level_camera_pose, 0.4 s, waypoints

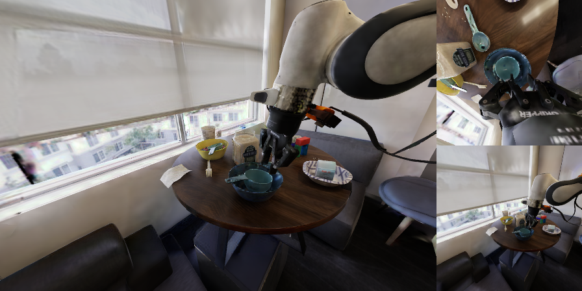R 131 224 367, -16 98 12, 21 15 -97, 42. Camera 348, -3 38 92, 100 7 0
R533556342484598512521515403042

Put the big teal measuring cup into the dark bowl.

R532540341484598510523514404088
